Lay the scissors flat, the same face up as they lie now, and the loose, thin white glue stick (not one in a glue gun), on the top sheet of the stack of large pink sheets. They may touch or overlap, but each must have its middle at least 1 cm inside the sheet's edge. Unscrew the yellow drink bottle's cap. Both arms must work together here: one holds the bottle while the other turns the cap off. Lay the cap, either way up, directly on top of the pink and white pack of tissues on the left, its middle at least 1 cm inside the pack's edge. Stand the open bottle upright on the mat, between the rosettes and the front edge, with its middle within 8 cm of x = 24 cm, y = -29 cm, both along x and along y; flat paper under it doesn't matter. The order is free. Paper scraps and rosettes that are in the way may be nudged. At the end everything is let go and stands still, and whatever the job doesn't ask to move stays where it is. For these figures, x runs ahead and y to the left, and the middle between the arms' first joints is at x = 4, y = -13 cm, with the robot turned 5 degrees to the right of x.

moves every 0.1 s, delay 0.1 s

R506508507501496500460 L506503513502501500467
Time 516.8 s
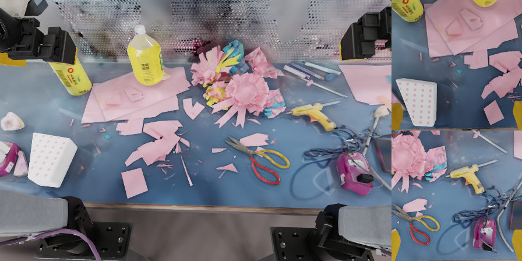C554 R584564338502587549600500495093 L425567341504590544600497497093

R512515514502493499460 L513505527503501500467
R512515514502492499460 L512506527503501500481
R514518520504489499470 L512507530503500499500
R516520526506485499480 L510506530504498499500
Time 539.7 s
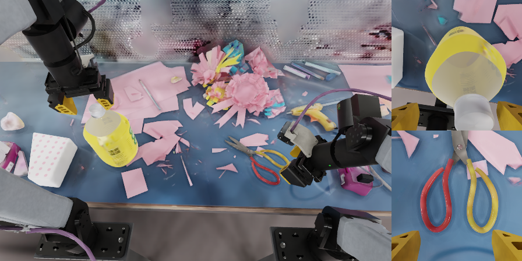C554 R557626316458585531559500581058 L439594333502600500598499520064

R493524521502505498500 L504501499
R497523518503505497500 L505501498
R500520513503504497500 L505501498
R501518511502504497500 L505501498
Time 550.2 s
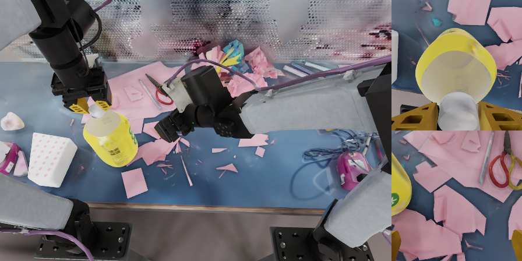C554 R483614345437558551563501577092 L442594333501600503598498521031

R493453468520501524500 L499505496496501500490
R489452470520502525500 L499505496496501500490
R487453470520502525500 L499505496496501500490
R478454475519502525500 L499505496496501500490
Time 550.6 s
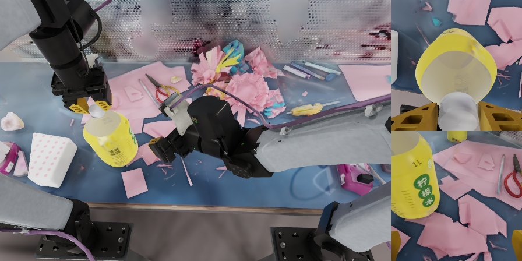C554 R480609330426538556560499580092 L442594333501600503598498521031

R473455479518502525500 L499505496496501500490
R469460484516502524500 L499505496496501500490
R467472492513502519500 L499505496496501500490
R464473500511502517500 L499505496496501500490
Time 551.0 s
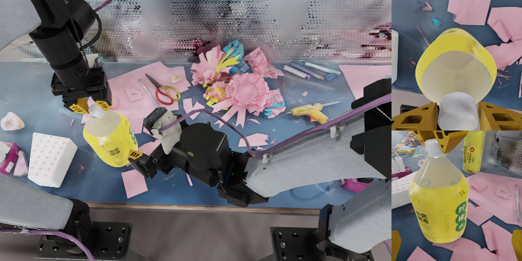C554 R469605321420517557558498582092 L442594333501600503598498521031

R460468506511502518500 L499505496496501500490
R459468515510502516500 L499505496496501500490
R462475521508502512500 L499505496496501500490
R464482526507502508500 L499505496496501500490
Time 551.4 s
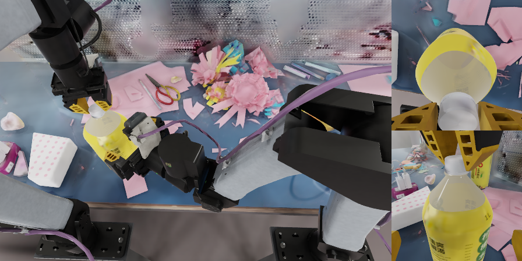C554 R457603322419506558558500581092 L442594333501600503598498521031

R468487527506501505494 L499505496496501500490
R474492526505501503494 L499505496496501500490
R480494524504501502500 L499505497496501500490
R488494517503500501500 L499505496496501500490
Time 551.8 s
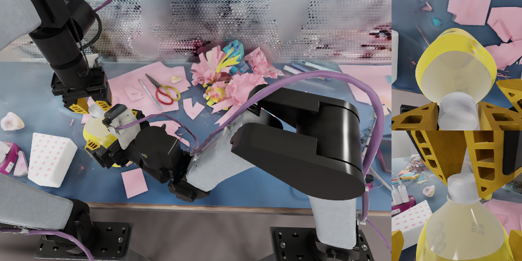C554 R446602329420501559559501580087 L442594333501600503598498521031

R492500511 L499505496496501500490
R495505509 L499505496496501500490
R495508509 L499505496496501500490
R495508508 L499505496496501500490
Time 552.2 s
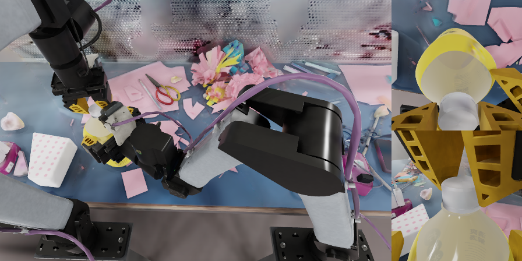C554 R444602331420499560560501580087 L442594333501600503598498521031

R495511507 L499505496496501500490
R494513506 L499505496496501500490
R494514504500498498500 L499505496496501500490
R494515503500497497500 L499505496496501500490
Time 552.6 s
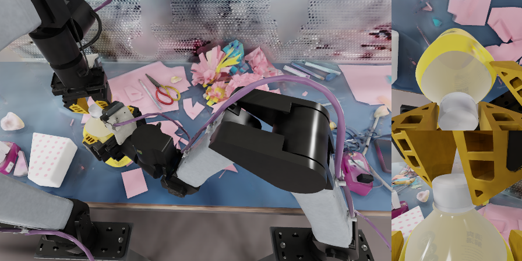C554 R443604333421496561562501579087 L442594333501600503598498521031

R494515502500497497500 L499505496496501500490
R494515501499497496486 L500505496496501500490
R494515501499497495486 L500505496496501500490
R494515501499497494488 L500505496496501500490
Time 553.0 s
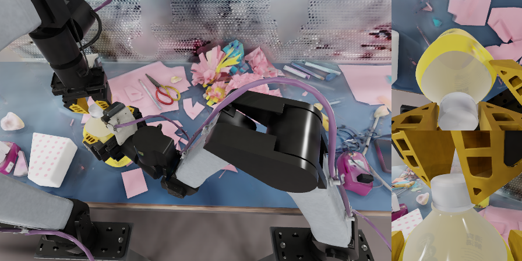C554 R443604333421494562562501579086 L442594333501600503598498521031

R495515501499497494489 L500505496496501500490
R494515501498497494489 L500505496496501500490
R494515501498497494490 L500505496496501500490
R494515501498497494490 L500505496496501500490
R494515501498497494490 L500505496496501500490
R495515501498497494490 L500505496496501500490
R495514501498497494490 L500505496496501500490
R495515501499497494490 L500505496496501500490
R495515501498497494490 L500505496496501500490
R494515501498497494490 L500505496496501500490
R495515501498497494490 L500505496496501500490
R494515501498497494490 L500505496496487500490
R495515501499497494490 L500505496496473500490
R495515501498497494490 L500505496496452499490
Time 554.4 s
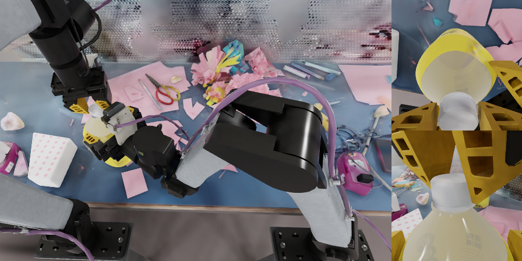C554 R443604333421494562562501579085 L442594333501600503596498530031

R495515501498497494490 L500505496496436499490
R495515501499497494490 L501505496496426498490
R495515501498497494490 L501505497497421498490
R495515501498497494490 L502505497497430498490
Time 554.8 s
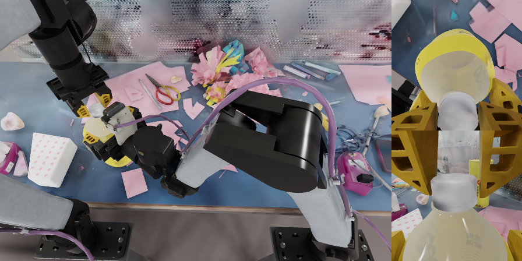C554 R443604333421494562562501579085 L442594333499600504559497581031

R494515501498497494490 L502505498497440497490
R494515501498497494490 L503502498497452497490
R495515501498497494490 L503499499497461497490
R495515501499497494490 L503497499497469497490
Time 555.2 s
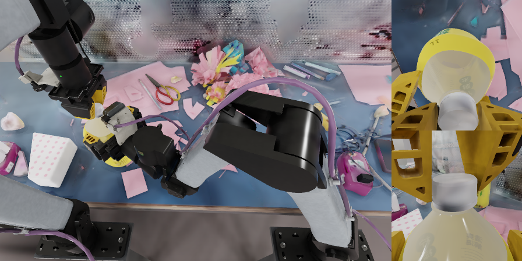C554 R443604333421494562562501579085 L441594333498600504510496599031

R494515501499497494490 L503496500497474497490
R494515501499497494490 L504492500497482497490
R495515501498497494490 L504487501497488497490
R494515501498497494490 L503482501500493497490
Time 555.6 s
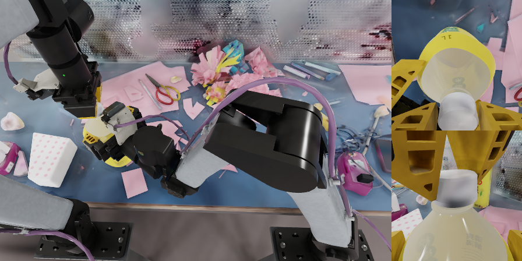C554 R443604333421494562562501579085 L441593333498600503490497599031

R495515501498497494490 L503479501504497497490
R495515501499497494490 L503484501503499497490
R495515501499497494490 L503487502503500497490
R495515501498497494490 L503488502503501497490
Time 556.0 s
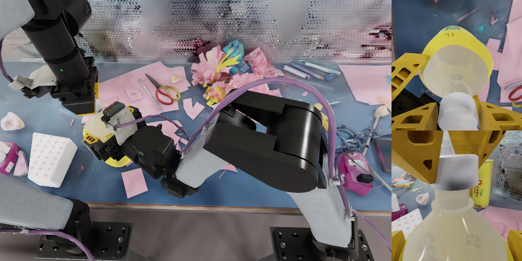C554 R443604334421494562562501579085 L442590333498600504485496599031

R495515501498497494490 L503489501503501498490
R495515501498497494490 L503489501502501498490
R495515501498497494490 L503490502502501497490
R496515500498497494490 L502491501
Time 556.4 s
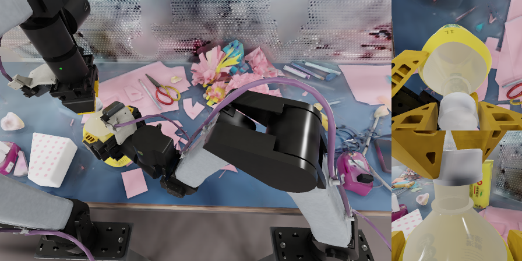C554 R443603334421494562562501579085 L442589334500600506485494599031

R496515500498497494490 L500496498
R496515500498497494490 L499498498
R496515500499497494490 L498499498
R497515500499497495490
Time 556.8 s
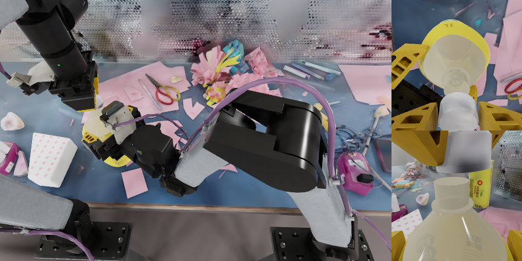C554 R443603334421494561562501579085 L443588333501600506485495599031

R497516500499497495490
R497516500498497495490
R497516499498497494490
R498516499498497494490
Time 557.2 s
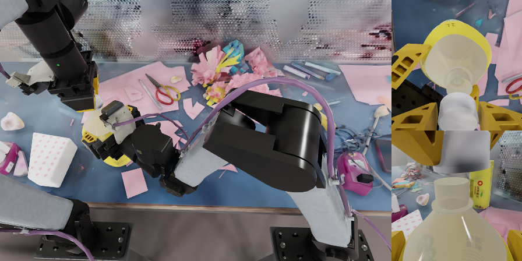C554 R442603334421494561561501579084 L443587333501600505486495599031

R498507499498497494514 L486501499
R498498499498497494510 L473502498
R498483499497497493508 L465504497
R498466498497498494500 L465508495
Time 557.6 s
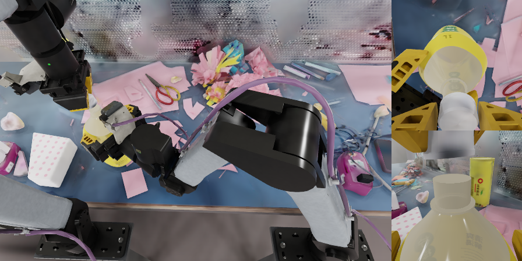C554 R442604334421496561561500579093 L438587333502600507484494598031

R499461498497498495500 L475511495498504501490
R500456499 L474516495498505501490
R501454499501499503500 L471519497498505500490
R499460502501499505500 L465523498499504500490
